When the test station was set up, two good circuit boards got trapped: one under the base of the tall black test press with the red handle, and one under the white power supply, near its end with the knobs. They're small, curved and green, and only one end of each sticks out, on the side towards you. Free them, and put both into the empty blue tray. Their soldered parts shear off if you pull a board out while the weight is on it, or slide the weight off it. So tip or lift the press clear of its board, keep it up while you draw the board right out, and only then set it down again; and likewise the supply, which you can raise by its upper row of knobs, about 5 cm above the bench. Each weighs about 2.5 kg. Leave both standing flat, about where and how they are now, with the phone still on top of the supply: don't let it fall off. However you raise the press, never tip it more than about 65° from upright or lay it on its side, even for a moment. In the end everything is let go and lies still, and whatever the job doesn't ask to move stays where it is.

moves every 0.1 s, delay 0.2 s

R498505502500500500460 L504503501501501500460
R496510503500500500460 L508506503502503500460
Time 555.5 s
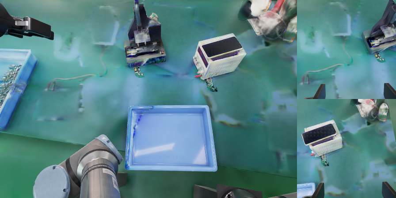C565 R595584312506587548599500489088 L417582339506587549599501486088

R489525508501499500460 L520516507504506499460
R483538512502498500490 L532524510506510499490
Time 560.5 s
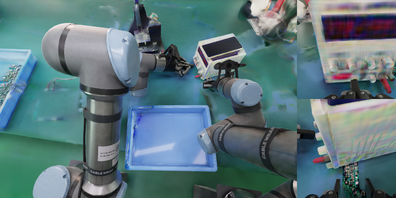C565 R561679351499582557600500500042 L541681376588545518520500402001

R499519509 L506492501
R500516506 L504489501
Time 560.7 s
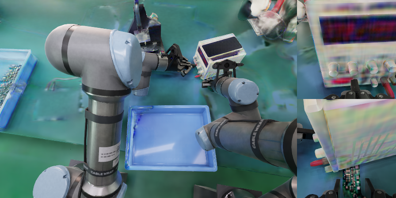C565 R561683354499582557600500500042 L543681377588545517519500402001

R500511504 L504485501
R500507502 L504481502
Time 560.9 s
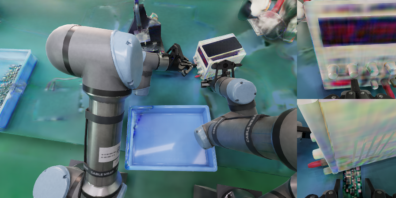C565 R561685356499582557600500500042 L544681377588545517519500402001

R500504501 L504481502
R500502501 L505480502
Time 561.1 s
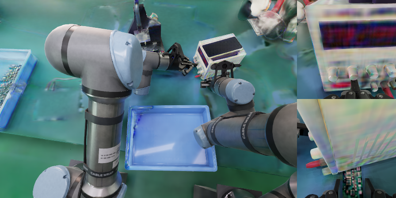C565 R561687356499582557600500500042 L545680377587546517519500402001

L504484501
L503488501
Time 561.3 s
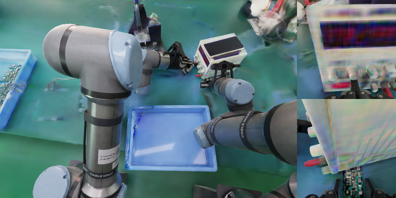C565 R561687356499582557600500500042 L545678377587546517519499402001

L502491501
L501493501
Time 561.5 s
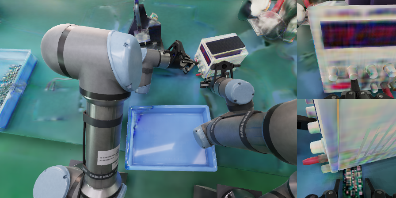C565 R561687356500582557600500500042 L545677377587546517519499402001

L501495501
L501496501
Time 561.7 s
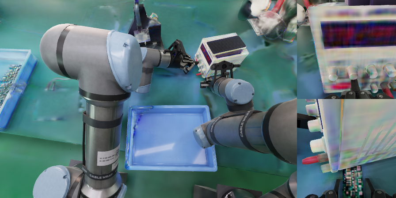C565 R561688356500582557600500500042 L546676377587546517519499402001

L500497500
hold
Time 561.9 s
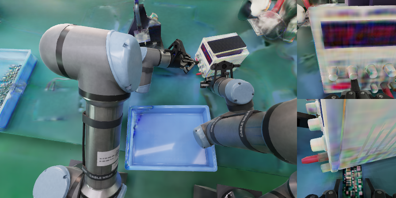C565 R561688356500582557600500500042 L546675377587546517519500402001

hold
hold
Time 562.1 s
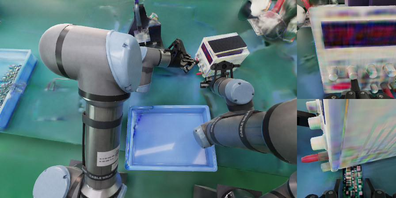C565 R561688356500582557600500500042 L546675378587545517519500402001

hold
hold
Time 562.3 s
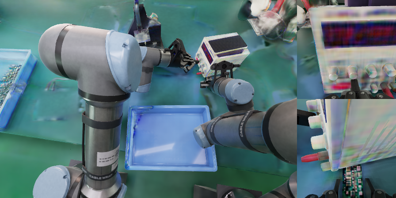C565 R561688356500582557600500500042 L546674378588545517519500402001

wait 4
R500501500
R500502500
R500504500
R500505500
R500506500
R500506500
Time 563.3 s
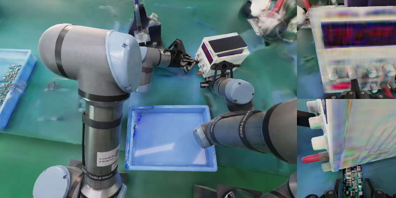C565 R561688356499582557600500500042 L546674377588545517519500402001

R500506500
R501506499
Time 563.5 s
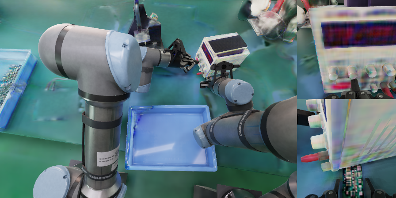C565 R561688357499582557600500500042 L546674377588545517519500402001

R501506499
R501506498
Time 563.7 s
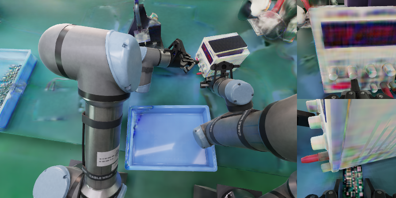C565 R560688357499582558600501500042 L546675377588545517519500402001

R501506498
R501505498
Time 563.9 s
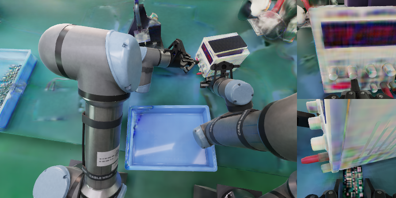C565 R560688357499582558600501500042 L546675377588545517519500402001

R501505498
R501504498
R501504498499500499492
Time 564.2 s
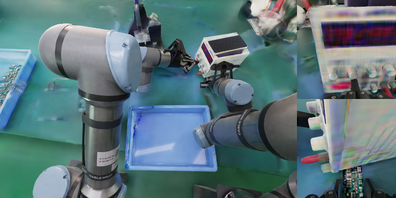C565 R560688357499582558600501500042 L546675377588545517519500402001

R501503498499500499492
R501503498499500499460
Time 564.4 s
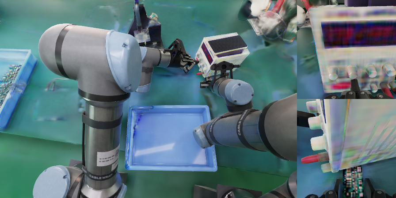C565 R560688357499582558600501500042 L546675377588545517519500402001

R501503498499500499460
R500500496499500500463
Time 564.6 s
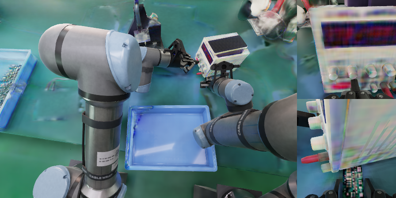C565 R561688357500582558600500500040 L546675377588545517519500402001

R500500497499500500466
R499500497499500500468
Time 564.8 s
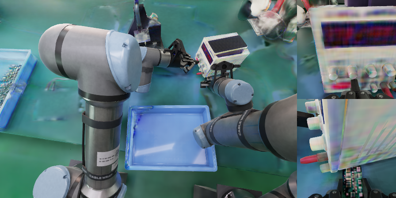C565 R561688357500582558600500500033 L546675377588545517519500402001

R499500498499500500468
R500500500500500500468
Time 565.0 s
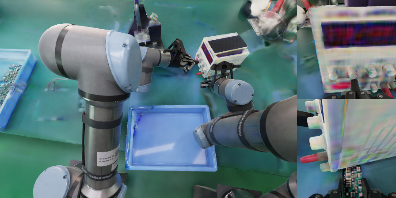C565 R561688357500582557600500500032 L546675377588545517519500402001

hold
hold
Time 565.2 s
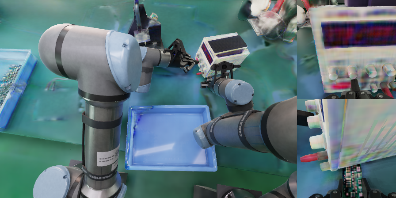C565 R561688356500582557600500500032 L546675377588545517519500402001

hold
hold
hold
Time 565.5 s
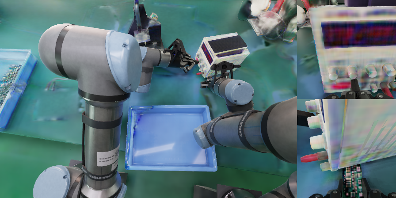C565 R561688356500582557600500500032 L546675377588545517519500402001

hold
hold
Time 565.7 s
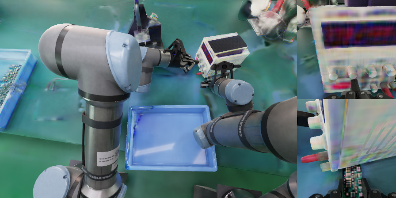C565 R561688356500582557600500500032 L546675377588545517519500402001

R500499493
R500498487499500500490
R500494472495500500490
R499490459491500500490
R499486450488500500490
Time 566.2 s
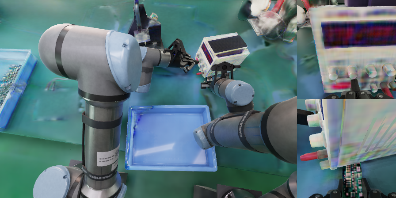C565 R561688355500582557600500500032 L546675377588545517519500402001

R499483444486500500490
R500472450489500500490 L500503500
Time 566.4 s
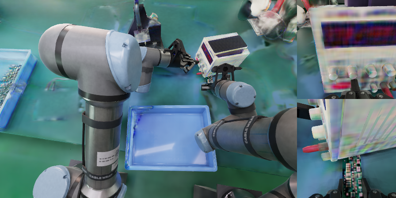C565 R561687351500584555600500500032 L546675377588545517519500402001

R500463458493500500490 L499507500
R497452464499501500490 L498512499
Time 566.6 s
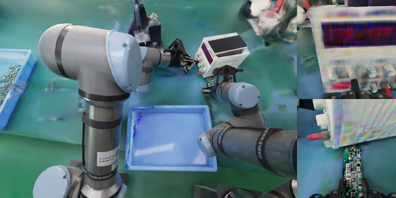C565 R561685345500587550600500500032 L546675377588545517519500402001

R494445469503502500490 L496516499
R484453464505507500490 L496517499
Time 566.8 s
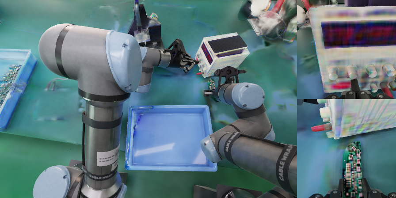C565 R561681339500588547600500500032 L546675377588545517519500402001

R474463458506511499490 L496517499
R461477446505517499490 L496516499
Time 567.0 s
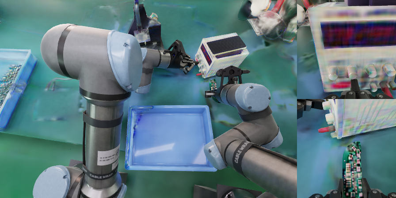C565 R560674335500588547600500499032 L545677377588545517519500402001

R451488437505521499490 L497514499
R444495430505524499490 L489510498
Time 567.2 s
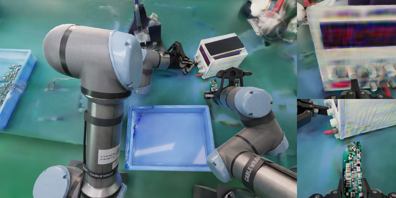C565 R558670332502587549600500497032 L545678377588545517519500402001

R440499427506525499490 L481506496
R440500427506525499490 L471503495
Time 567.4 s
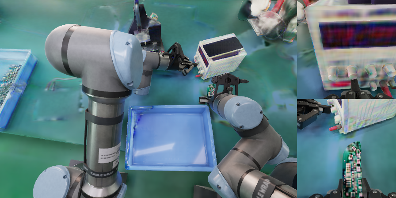C565 R553668325506587550599499489032 L545680377588545517519500402001

R440500427506525498490 L462502493
R446500433506523498490 L464500494
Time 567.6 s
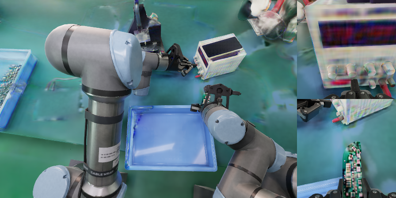C565 R544668315513586550597499476032 L543681377588545517519500402001

R451499440506521498490 L469500495
R462498453505517499490 L478500496
